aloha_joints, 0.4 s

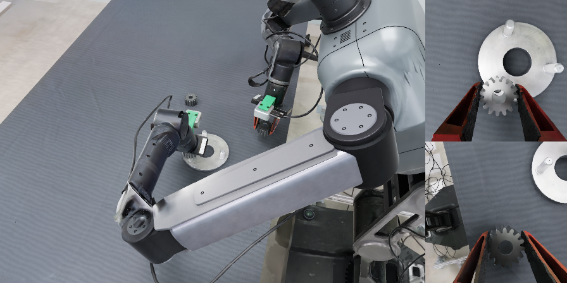R joints -8 138 -20 -62 -91 32, 154 -98 68, 12 41 -91, 96 -27 1, 42. L joints -16 151 -62 26 65 1, 342 31 50, -1 -42 -91, -100 1 0, 42. Camera 122 614 829, 17 -62 -77, -97 -26 0
[-0.280, 2.644, -1.090, 0.452, 1.131, 0.021, 0.45, -0.138, 2.416, -0.356, -1.079, -1.583, 0.555, 0.45]

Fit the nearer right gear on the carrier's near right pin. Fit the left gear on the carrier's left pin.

[-0.271, 2.645, -1.089, 0.469, 1.132, 0.015, 0.21, -0.138, 2.416, -0.356, -1.079, -1.583, 0.555, 0.21]
